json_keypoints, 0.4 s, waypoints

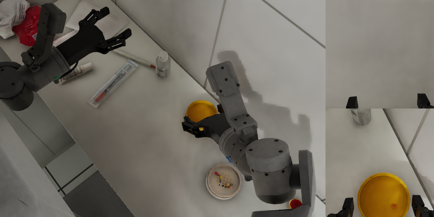R 395 -27 62, 23 67 -71, 95 -32 1, 71. L 368 241 132, 100 2 0, 2 -100 0, 72. Camera 144 -191 699, 27 33 -90, 77 -64 0
{"right": {"points": [367.3, -106.7, 146.7, 351.7, -12.1, 61.4, 438.1, -41.2, 62.0]}, "left": {"points": [247.7, 238.7, 132.6, 368.7, 195.6, 132.3, 366.7, 287.4, 132.3]}}

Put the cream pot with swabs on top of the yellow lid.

{"right": {"points": [344.7, -261.1, 162.0, 299.3, -176.4, 76.5, 391.7, -176.8, 77.0]}, "left": {"points": [247.7, 238.7, 132.7, 368.8, 195.3, 132.5, 366.6, 287.7, 132.6]}}
